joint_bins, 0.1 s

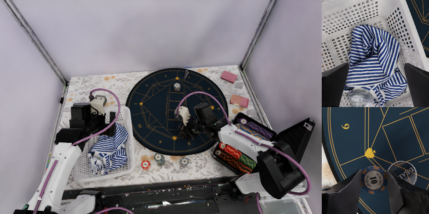R joints 25 82 44 -12 -26 -23, 285 -104 84, 35 65 -67, 86 -51 -4, 39. L joints -9 67 58 -37 7 4, 306 245 185, 67 -22 -71, -28 -96 3, 88. Camera -101 15 930, 54 -3 -84, -9 -100 -2

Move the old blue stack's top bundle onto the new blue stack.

125 143 144 130 136 136 75 128 128 128 128 128 128 255
